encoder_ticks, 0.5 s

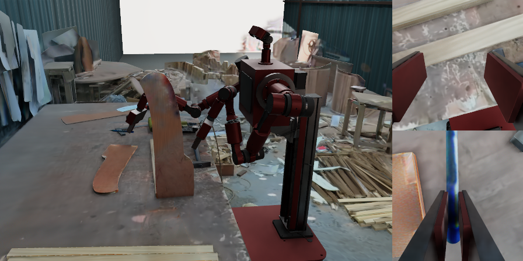R joints 151 -87 -85 -58 -6 92 16, 708 -374 85, 44 -10 -89, -38 -92 -8, 9. L joints -96 -125 162 -129 46 139 -17, 353 110 177, 45 -11 -89, -25 -97 -1, 51. Camera 510 1716 836, -9 -93 -34, -100 10 0
3762,1062,1076,1388,1983,3096,2235,9,954,623,3889,585,2574,3631,1849,51

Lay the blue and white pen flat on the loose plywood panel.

3752,1086,1054,1403,2193,3087,1851,0,952,625,3889,581,2576,3628,1849,50
